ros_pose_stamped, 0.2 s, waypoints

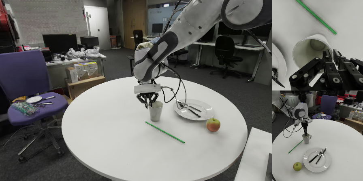R 638 -21 91, -10 -8 -99, 77 63 -12, 14. Camera 174 563 555, 63 -65 -43, -72 -69 -2
pose: {position: {x: 0.6382, y: -0.0213, z: 0.0908}, orientation: {x: -0.428, y: -0.902, z: 0.055, w: 0.027}}
gripper: {position: 0.0145}

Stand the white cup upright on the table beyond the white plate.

pose: {position: {x: 0.6374, y: -0.0214, z: 0.0933}, orientation: {x: -0.427, y: -0.902, z: 0.055, w: 0.027}}
gripper: {position: 0.0000}
